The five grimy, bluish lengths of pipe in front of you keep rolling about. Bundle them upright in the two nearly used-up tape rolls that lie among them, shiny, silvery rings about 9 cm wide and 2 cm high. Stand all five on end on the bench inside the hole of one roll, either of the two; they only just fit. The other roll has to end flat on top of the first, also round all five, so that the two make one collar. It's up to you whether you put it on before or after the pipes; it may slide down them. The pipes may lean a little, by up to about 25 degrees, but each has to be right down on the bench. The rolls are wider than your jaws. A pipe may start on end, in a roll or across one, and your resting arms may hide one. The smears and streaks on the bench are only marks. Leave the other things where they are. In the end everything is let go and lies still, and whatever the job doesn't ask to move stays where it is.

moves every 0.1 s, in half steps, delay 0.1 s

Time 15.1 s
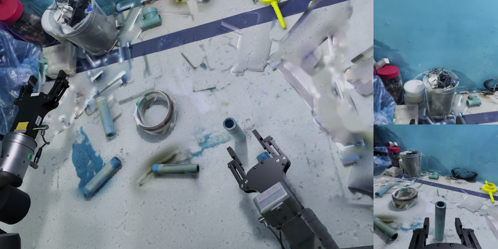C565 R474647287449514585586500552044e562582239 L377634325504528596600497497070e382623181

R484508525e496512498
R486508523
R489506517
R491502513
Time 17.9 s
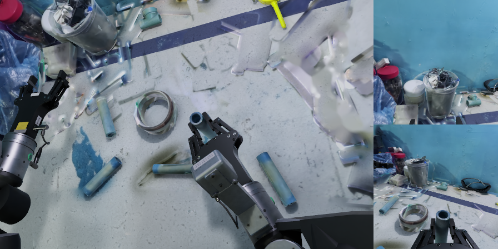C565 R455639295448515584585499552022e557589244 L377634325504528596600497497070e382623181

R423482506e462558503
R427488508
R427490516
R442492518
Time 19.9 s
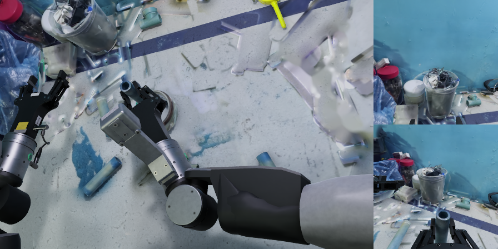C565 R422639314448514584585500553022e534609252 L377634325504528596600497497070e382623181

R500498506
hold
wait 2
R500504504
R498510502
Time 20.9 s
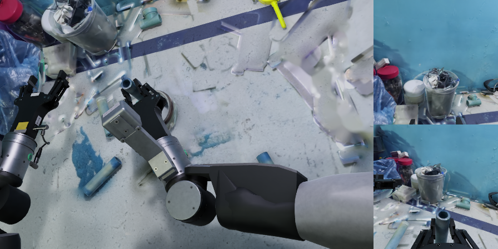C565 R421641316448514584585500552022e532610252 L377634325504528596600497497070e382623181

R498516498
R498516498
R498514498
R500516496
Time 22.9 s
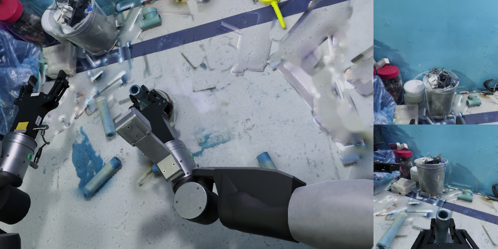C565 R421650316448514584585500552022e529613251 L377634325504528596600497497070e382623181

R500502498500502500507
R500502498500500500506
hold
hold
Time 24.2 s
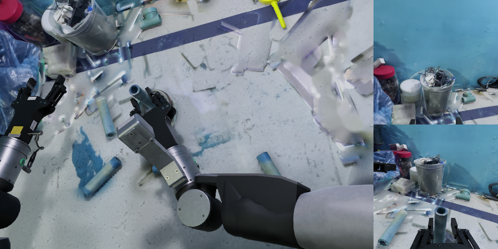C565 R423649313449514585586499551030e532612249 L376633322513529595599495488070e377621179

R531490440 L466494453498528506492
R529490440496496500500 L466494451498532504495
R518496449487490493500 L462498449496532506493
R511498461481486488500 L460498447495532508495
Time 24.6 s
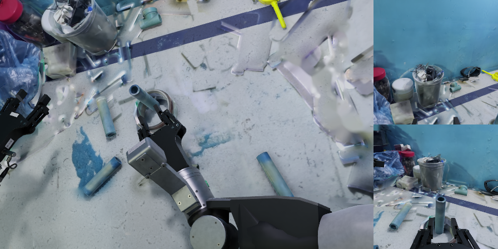C565 R429647302448516584585499553030e539609245 L372631313534530589594497466061e364615174

R500496474477482484500e538466501 L462496447496534506493
R495498482475480482500e532464506 L460496449496534506495
R495492490475480482500 L460496451496532506492
R493492489477478480500 L462496449496534506494
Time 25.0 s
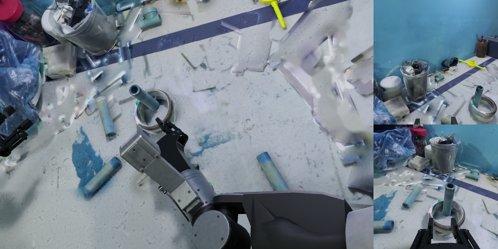C565 R430649296441538571577500564030e546603246 L366629302554533577582498443053e351607172

R493488489480478478500 L462496449496534506492
R493490489480478478500 L460496451497532508495
R491488491482478479505 L472500472498518506500e454452504
R490490493482480477505 L487502493e464458497
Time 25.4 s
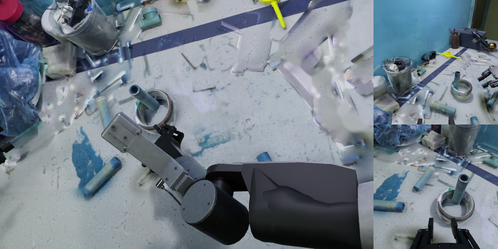C565 R429650293440559553566500575030e548597251 L360628292569536562567500426045e342600174

R489490491484480475505 L498508496
R487488489484478477500 L500506496
R487488489484478475500
R490490495486478473500 Le482474497
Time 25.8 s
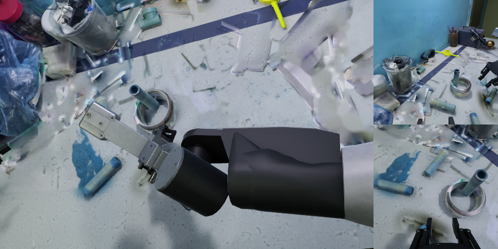C565 R428651289448579532553500585035e542595260 L359628292570538561566500425045e337594174

R488492495488478473500 Le478468496
R488494495488478473500 L500506496
R487494491488478473505
R489494493490478471505
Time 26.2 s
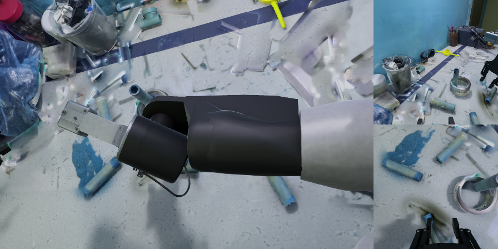C565 R428651286460590517541500591035e534593269 L359628291570538561566500425045e335592173

R489496491492478471505e430444573 Le484476501
R489498491492478469500e427406585 Le482472501
R496496498497478466500 L500504498
R496494502499476466500
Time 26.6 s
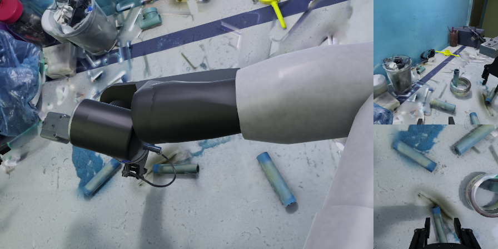C565 R426651282482598503526502597041e517580283 L359628291570538561566500425045e334589173

R494498498498476468500e398374550
R498498500499478466500
R500496506502486478500
R498496504504484478500e418418502 Le488480501
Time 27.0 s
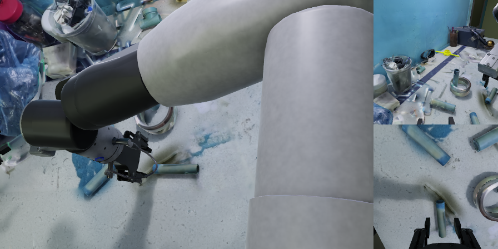C565 R425651280500600499513501599041e500562291 L359628292570538561566500425045e333588173

R501502492500482470500e386398489 Le488480501
R498498504504486478500 L502504496
R501496512505494492500
R504500504e492484497
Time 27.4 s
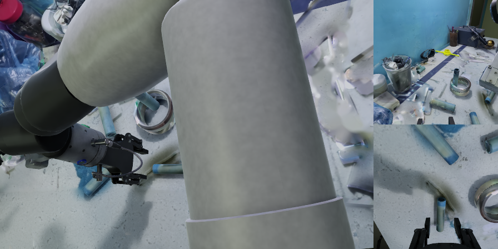C565 R425651279513599499504500600041e485548290 L359628291570538561566500425045e332587173

R504500498e492484497
hold
hold
R502500496
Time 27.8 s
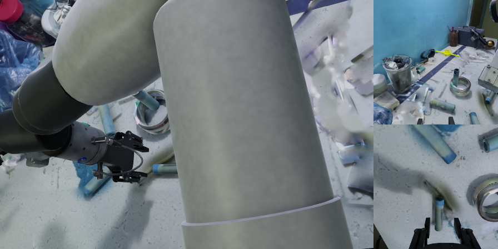C565 R425651280514599500504500600041e485547289 L359628291570538561566499425045e332586173

hold
hold
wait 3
R502516500
R504530498
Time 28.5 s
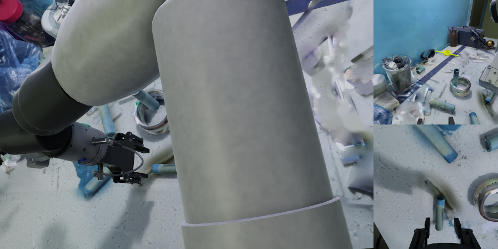C565 R425652280514599500504500600041e484547289 L359628291570538561566500425045e332586173

R506544496e482508497
R506548498e478506496
R508532505
R506526502
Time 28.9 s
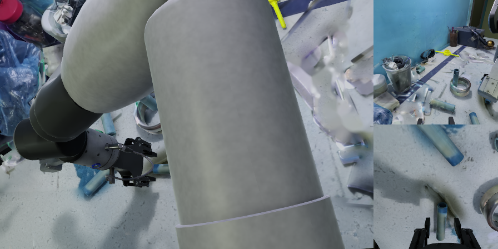C565 R426659279514599499504500600041e482549289 L359628291570538561566500425045e332586173

R502526502
R504528500
R502522500e488504497
R502516500e488498497
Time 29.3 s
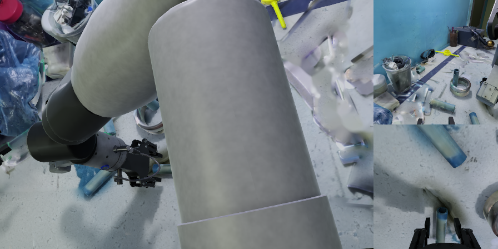C565 R427664279514599499504500600041e482551289 L359628291570538561566500425045e332586173

R502512506
R502514504
R502516502
R502516502
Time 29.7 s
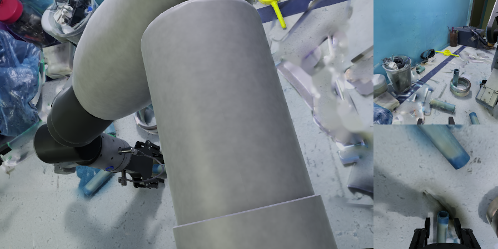C565 R427667279514599499504500600041e480552289 L359628291570538561566500425045e332586173

R500510502
R500506500502502500460
R500502502502502500460
R500500500500500500472
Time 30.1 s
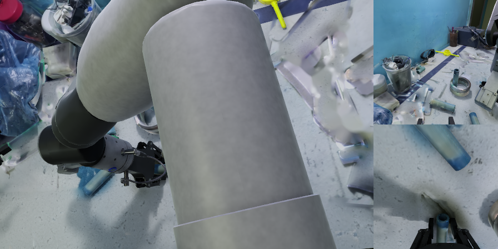C565 R427669279514599500504500600024e480553289 L359628291570538561566500425045e332586173

R500500500500500500482
R500500500500500500482
R500500500500500500482
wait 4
R500486502
R502472502
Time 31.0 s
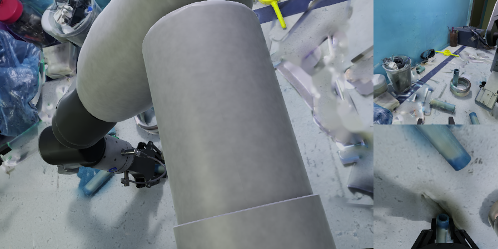C565 R428668279514599500504500600020e481553289 L359628291570538561566500425045e332586173

R501464510499500510490
R503464516501500518490
R508468525502502528490
R508472527501502534490
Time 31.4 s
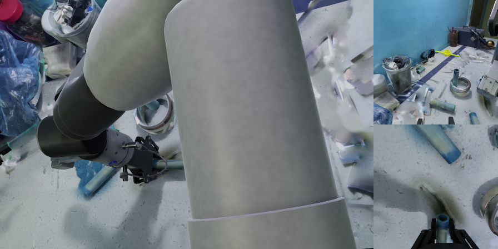C565 R428662281505600500504500600020e489549290 L359628291570538561566500425045e332586173

R514474529501502536490
R514476527501502536490
R518478527501504536490
R518478529499504536490
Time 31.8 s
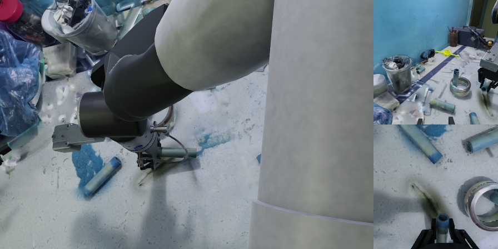C565 R429657287479598502504499600020e509547289 L359628291570538561566500425045e332586173

R518476529499502536490
R518476531501502536490
R518478531501504536490e595528461
R518478531501504536490e590536457
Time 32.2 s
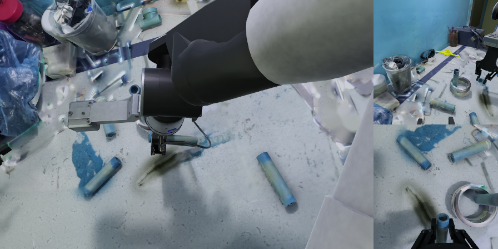C565 R431652293454589502503499600020e527548284 L359628291570538561566500425045e332586173

R514478527499504538490
R514478529499504536490
R519482534501504534490
R519482534501504536490e549540460
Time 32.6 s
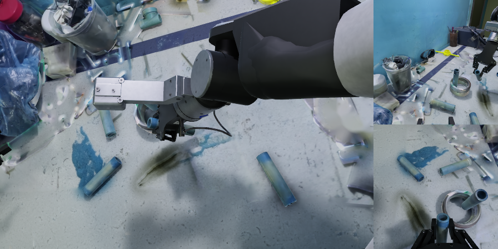C565 R433647298431573503504499600020e542554276 L359628291570538561566500425045e332586173

R519484534501504536490e541544463
R517482535501504536490
R515482533501502536490
R517482533501502536490
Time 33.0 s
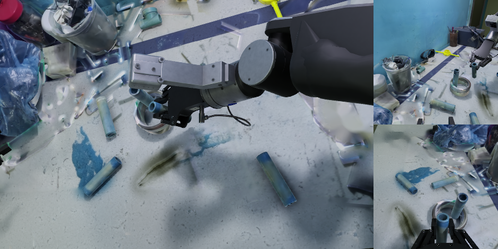C565 R435642304414552504505499600020e549561270 L359628291570538561566500425045e332586173

R515484533499504534490
R513486533501504534490
R502490528502502530490
R494496526500502524490
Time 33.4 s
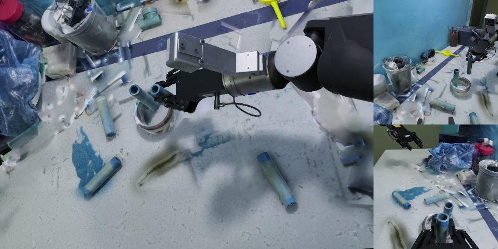C565 R437637310404528506506500600020e548567269 L359628291570538561566500425045e332586173

R476500520500500520490
R469504516501500514490e475540512
R473504506501500508490e484528505
R480504504
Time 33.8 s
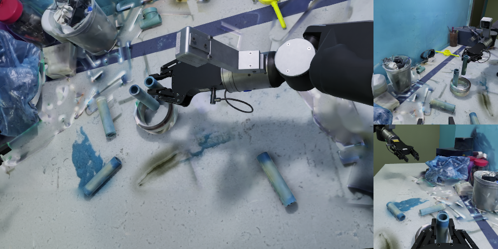C565 R433637313401516506506500600020e544574272 L359628291570538561566500425045e332586173

R480506504
R480502504
R484502503
R486502505
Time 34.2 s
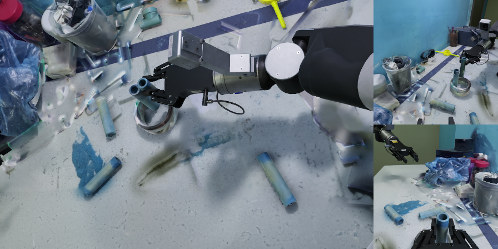C565 R429638314401515506506500600020e541576273 L359628291570538561566500425045e332586173

R484504505
R484502505
R488502503
R494500504
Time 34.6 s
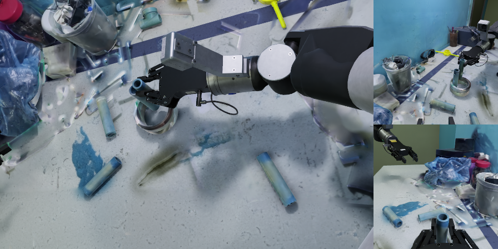C565 R426639314401515506506500600020e540577274 L359628291570538561566500425045e332586173

hold
R500500504
R500500504
hold
hold
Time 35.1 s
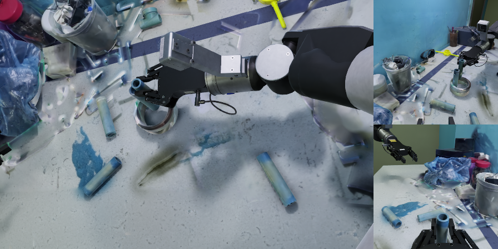C565 R426639314401515506506500600020e539577274 L359628291570538561566500425045e332586173

hold
R500504502
R498508502500500502490
R498510500
R498514498
R498510498
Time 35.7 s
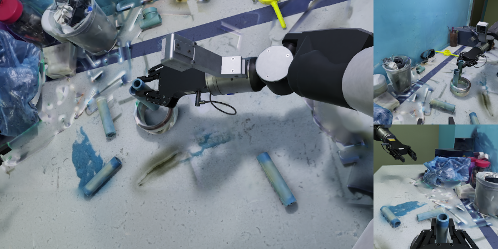C565 R426641315401514507507500600020e538579274 L359628291570538561566500425045e332586173

R500510498
R500512498
R500512498
R500512498
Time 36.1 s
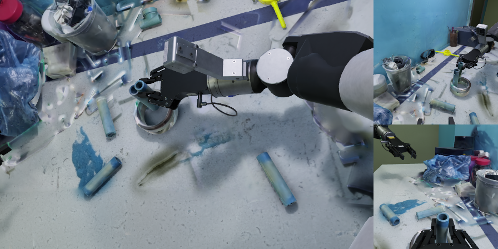C565 R426643315401514507507500600020e537580275 L359628291570538561566500425045e332586173

R500514498
R500514498
R500514498
R500514500
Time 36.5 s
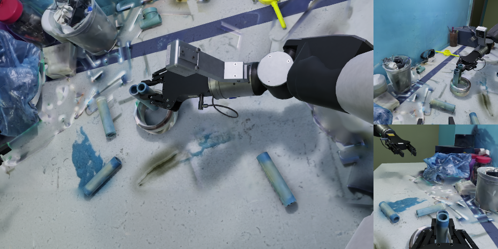C565 R426645315401514507507500600020e536581275 L359628291570538561566500425045e332586173

R500512500
R500512502
R500512504
R500512504
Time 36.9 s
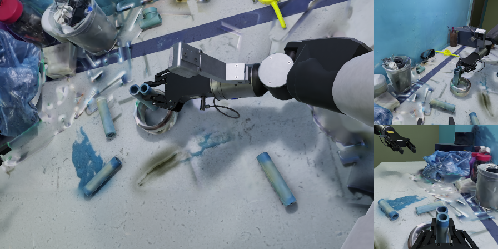C565 R426648315401514507507500600020e534583275 L359628291570538561566500425045e332586173

R500510500
R500510500
R500506500
hold
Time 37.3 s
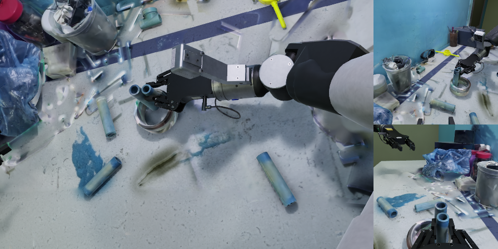C565 R426650316401514507507500600020e533584275 L359628291570538561566500425045e332586173

hold
hold
R500502498498500500514
R500502498498500500507
R500500498500500500505
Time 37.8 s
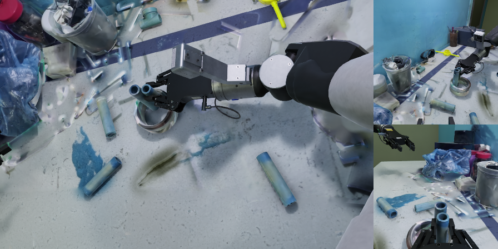C565 R426650316401514507507500600024e533585275 L359628291570538561566500425045e332586173

hold
hold
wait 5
R518494499 L504504502498508504500
R534488497 L510506503493516508500
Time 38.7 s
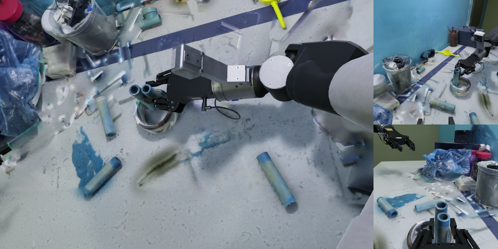C565 R426650315401514507507500600027e534584275 L359628291570538560565500424045e331586174

R552482496500502498500 L516508505491522511500
R561476493500504498500 L518512505491526515500
R567474485498510494504 L516512505491526515500e457446561
R568474479499516490500 L514510505491524515500e459438561
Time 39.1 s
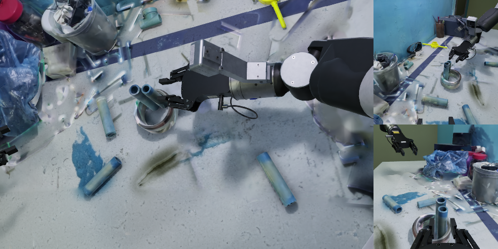C565 R436646314402515509509500600027e542580271 L363630292575547546553500415045e325580182

R560474479499516492500 L512512503493522515500
R560474477499516492506e565468435 L512510503495520514500
R564474475497518490505e564466423 L512510505495520514500
R566470475497522490500 L511508507495520516500e488480549
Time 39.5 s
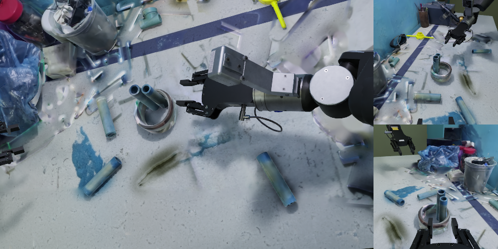C565 R449642309405522520520500598033e554572260 L366633292576556532539500408045e319570193

R541480483498512494500 L506502506497512510500e496496528
R541480483498512494506 L507498509499512508500
R554478478497518492506 L510506505497518512500
R566474473495520490500 L515502513499520512500
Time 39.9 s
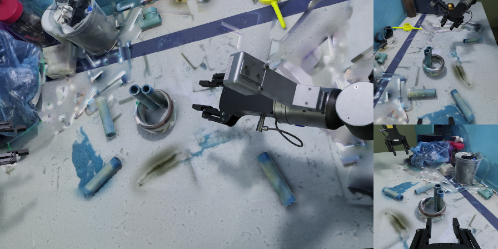C565 R458637305409528530531500595037e563566248 L368635292574564520527499404045e318570199

R543482483496512494500 L511496515502512506500
R543480485498514494505 L511498513500512506500e500506528
R554478476497518492505 L512506505497516512500e499504536
R566474473495522490500 L513506507499520514500
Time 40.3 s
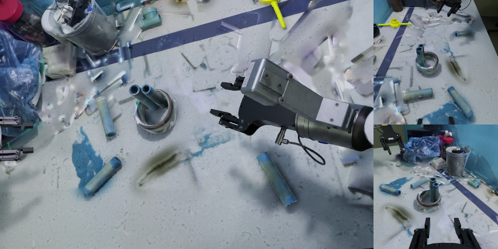C565 R469634301414534539541500591042e568560233 L370636293571569511516499401045e320577205

R543482483496514494500 L511500509501512508500
R516490497 L515502509501518510500
L517510507499528518500e494466558
L521510512500532522500
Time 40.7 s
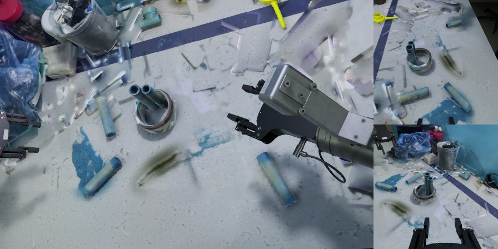C565 R476631298419538545548501588044e570556221 L373638293566575501503499400045e320577212

L517506513504532524500
L521506512506534525500
L521506512506534523500
L523506510506534523500
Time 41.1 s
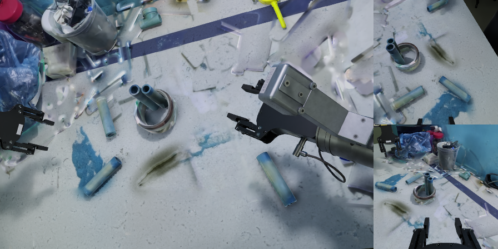C565 R476631298419538545548500588044e570556221 L377640295551585489480499402045e320570224

L523508510506532523500
L525508510508534521500
L525510508510534521500
L523510508510534521500
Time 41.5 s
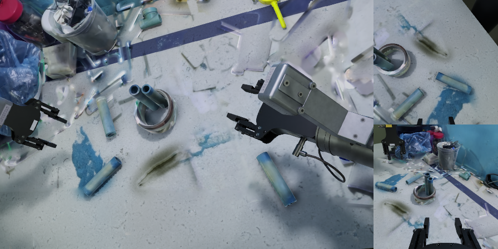C565 R475631298419538544548500588044e570556221 L381643297532593484456500410045e323565236

L526510506511534519500
L525510508513534517500
L526512506513534517500e519472538
L526512506515534517500e519466538
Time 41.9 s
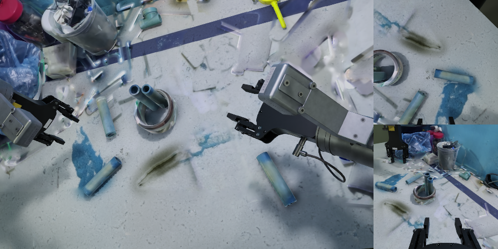C565 R476631298419538544548500588044e570556221 L385646298518597486438500421045e327563243

L521510508517534517500
L524510506517534515500
L526510504517534513500
L526510504515530511500e520468528
